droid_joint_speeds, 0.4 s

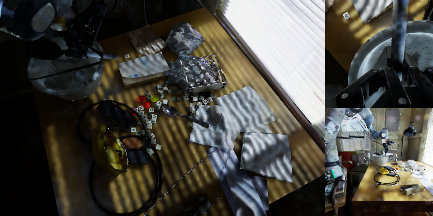R joints 7 26 9 -106 -2 139 -102, 649 182 174, 11 8 -99, -87 -48 -14, 19. Camera 439 -352 749, 34 30 -89, 65 -76 -1

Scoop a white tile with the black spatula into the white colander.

[0.00, 0.00, 0.00, 0.00, 0.00, 0.01, 0.00, 1.00]
